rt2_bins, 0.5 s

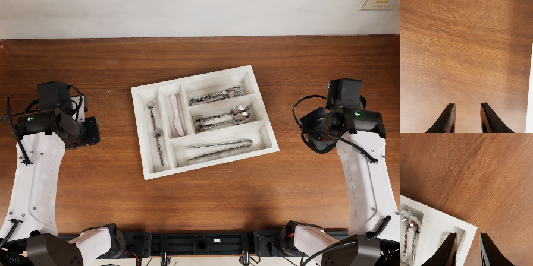R 284 -297 181, 29 -5 -96, -85 -48 -23, 20. L 284 311 177, 27 8 -96, 21 -98 -2, 23. Camera 23 4 882, 35 0 -94, -1 -100 0

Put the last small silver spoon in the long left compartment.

0 128 128 128 128 128 128 197 128 128 128 128 128 128 193
